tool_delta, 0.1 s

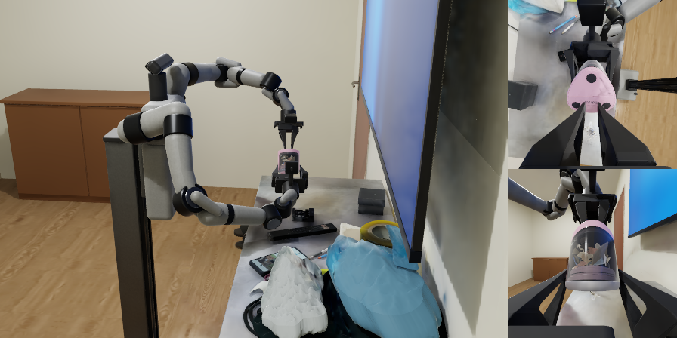R 123 655 1799, 0 -39 92, 100 1 1, 76. L 123 595 1843, 0 90 -45, -100 -1 -1, 19. Camera 836, 0 34 94, 100 0 0

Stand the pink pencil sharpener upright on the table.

R504500501501500500458 L500501474500500500501
